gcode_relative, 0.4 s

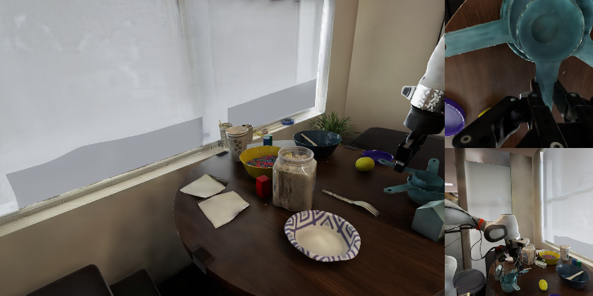R 386 -108 82, 19 -2 -98, 11 99 0, 20. Camera 299 608 420, 68 -62 -39, -69 -71 -9

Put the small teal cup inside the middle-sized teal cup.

G91 G1 X-0.7 Y-0.1 Z-7.4 A0.0 B0.0 C0.0 S0.0
